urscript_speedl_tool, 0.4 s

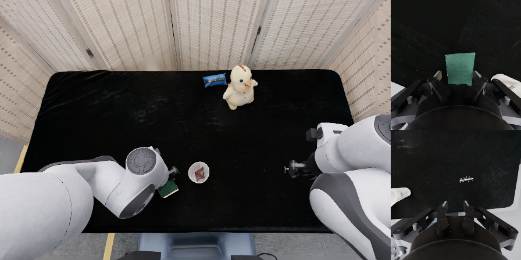R 316 633 129, 0 100 0, 99 0 -12, 44. L -135 807 132, -1 100 0, 88 1 48, 85. Camera 843, -1 92 40, 100 1 0

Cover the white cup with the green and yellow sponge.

speedl(in_tool([0.000, 0.000, 0.000, 0.00, 0.00, 0.00]), a=5) # right
rq_move(123) # right
speedl(in_tool([-0.001, -0.001, -0.002, 0.00, 0.00, 0.00]), a=5) # left
rq_move(0) # left
